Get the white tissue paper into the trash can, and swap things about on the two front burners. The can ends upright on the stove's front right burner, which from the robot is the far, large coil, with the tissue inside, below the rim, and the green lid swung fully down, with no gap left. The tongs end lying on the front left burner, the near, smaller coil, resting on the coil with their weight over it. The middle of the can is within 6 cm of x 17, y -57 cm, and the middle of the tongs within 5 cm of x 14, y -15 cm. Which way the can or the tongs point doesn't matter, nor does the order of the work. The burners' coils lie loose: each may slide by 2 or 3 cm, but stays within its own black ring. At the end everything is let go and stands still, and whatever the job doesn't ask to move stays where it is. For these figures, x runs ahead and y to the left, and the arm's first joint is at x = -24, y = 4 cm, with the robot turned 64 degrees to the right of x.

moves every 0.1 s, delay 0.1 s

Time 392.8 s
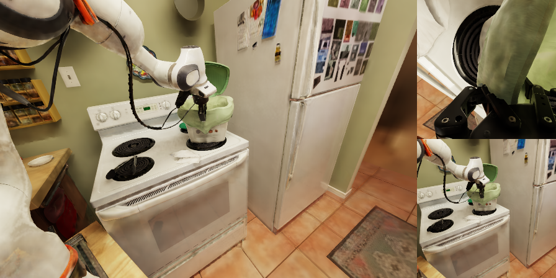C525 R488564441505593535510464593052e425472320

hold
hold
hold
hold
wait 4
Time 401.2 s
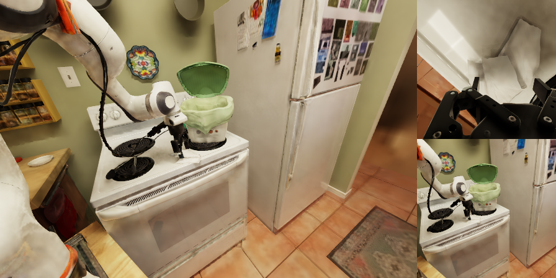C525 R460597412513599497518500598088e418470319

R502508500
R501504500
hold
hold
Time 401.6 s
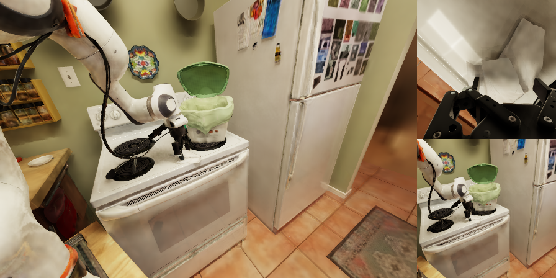C525 R460599412513599497518500598088e419470320

hold
hold
R501501500500500500460
R501501500500500500460
R500501500500500500460
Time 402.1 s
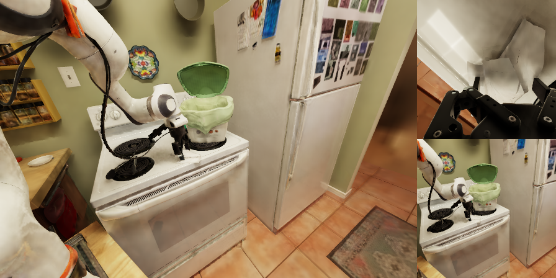C525 R461599412513599497518500598086e419470320

R500503501501500500460
R499505501501500500460
R500506505502500500460
R500508507503500501460
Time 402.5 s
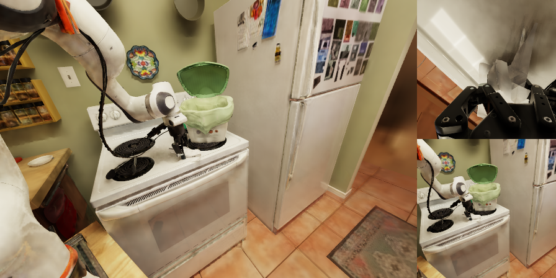C525 R460597410514599495518502598050e418470318

R500506509504499501460e504502504
R499507509503499501468
R499505508504499501475
R499505508503500501475
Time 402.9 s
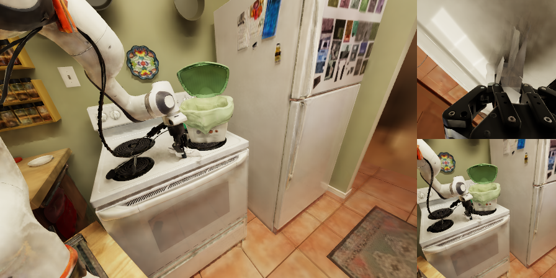C525 R461597410515599495518502598025e417469318

R498505503501500501475
R498505503
R498505503
R498505503
R498505503
R498505503
R498505503
R497494503
R495484503
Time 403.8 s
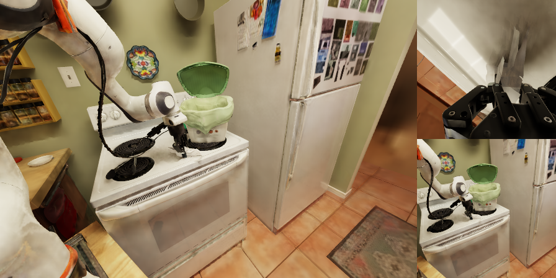C525 R461597410515599497518500598025e416469317

R493465502503498501490
R492453499504496501477
R492449498506495501477
R492452499506494502477
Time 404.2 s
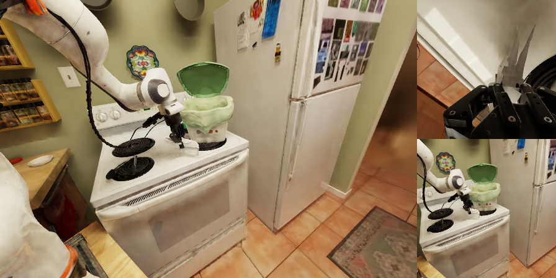C525 R458582412514599503514495599023e411466310

R496452502507494502490
R499450504506495502490
R504451507506494502490
R507453510506494503490
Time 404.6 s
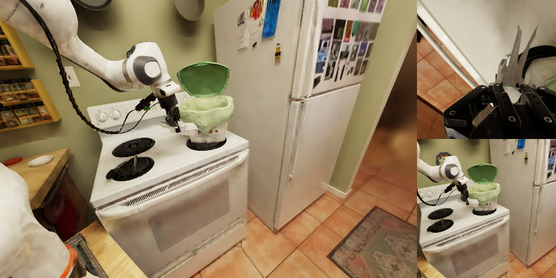C525 R458561414513598514506485599023e403464300

R512454512506495503490
R512454513506494502490
R512454514506494502490
R513455514506495502490
